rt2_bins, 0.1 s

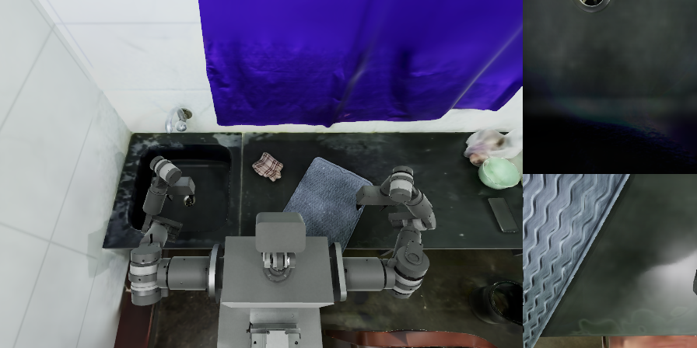R 293 -402 101, -1 2 -100, -2 -100 -2, 86. L 369 406 17, -2 -3 -100, 0 -100 3, 86. Camera -122 36 1208, 46 1 -89, 0 -100 -1

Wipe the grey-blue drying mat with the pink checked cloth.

0 130 132 127 130 128 130 0 128 128 129 128 128 128 0
